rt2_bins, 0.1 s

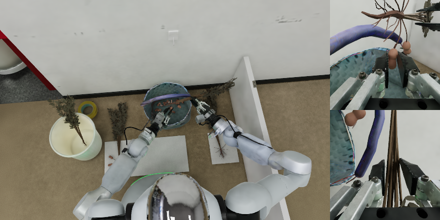R 571 -156 377, 80 60 -2, 13 -14 98, 21. L 537 -39 345, 75 -63 -18, -65 -76 -2, 13. Camera 22 17 1636, 37 -2 -93, -9 -100 -2

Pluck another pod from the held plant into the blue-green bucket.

0 128 128 128 128 128 128 255 127 129 125 127 127 128 255
